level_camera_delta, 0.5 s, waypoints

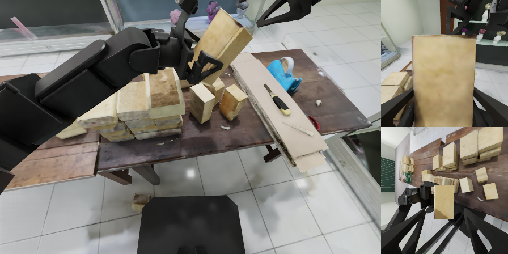R 128 123 340, -66 73 15, 74 61 28, 78. L 53 214 326, 89 28 35, 37 -1 -93, 80. Base. Camera 545, 2 86 51, 100 -2 0

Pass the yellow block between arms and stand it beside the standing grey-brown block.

R465533507500499500501 L500500500500500500497 B500500500
